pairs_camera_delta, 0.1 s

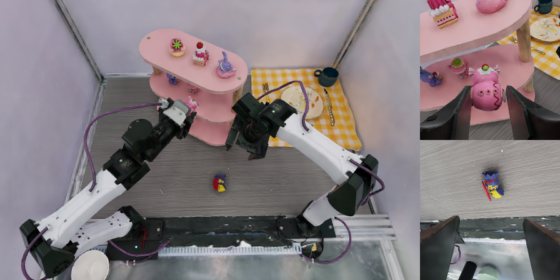R 100 37 848, -18 26 95, 92 38 7, 73. L -66 -90 748, 57 -72 39, 79 61 -3, 40. Camera 955, -1 -50 -87

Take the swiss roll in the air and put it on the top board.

R: position x=-8 y=+18 z=+13 rotation rx=+1.6 ry=+1.8 rz=-6.1 grip=+1 | L: position x=-22 y=-9 z=-5 rotation rx=-3.7 ry=-0.3 rz=-0.8 grip=-40
